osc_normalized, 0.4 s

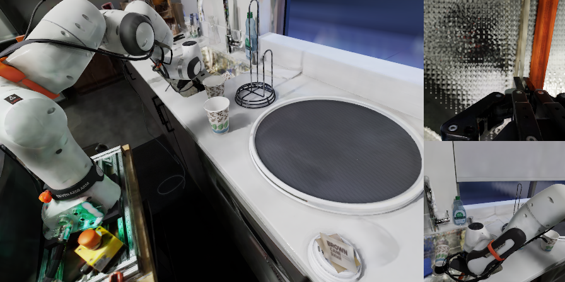R 544 517 46, 7 15 -99, 56 81 16, 3. Camera 264 -495 676, 19 71 -67, 90 -40 -16

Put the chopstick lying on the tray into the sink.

[0.001, 0.004, -0.056, -0.007, 0.010, -0.002, 1.00]
